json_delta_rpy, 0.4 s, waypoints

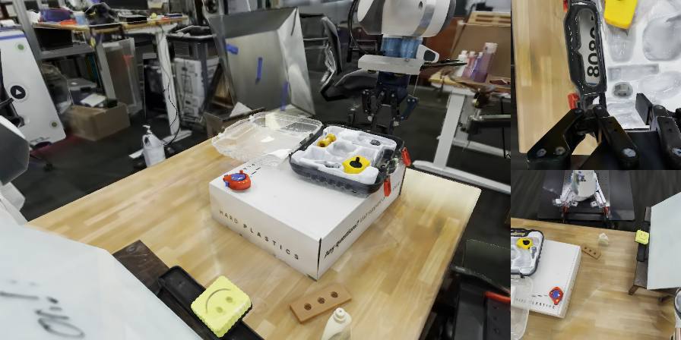R 425 -385 199, 2 19 -98, 99 -11 0, 38. Camera 276 455 538, 47 -73 -50, -85 -53 -3

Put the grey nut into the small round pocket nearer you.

{"arm": {"position": {"x": 7.3, "y": 3.7, "z": -15.3}, "rotation": {"roll": 9.3, "pitch": -0.8, "yaw": -4.1}}}
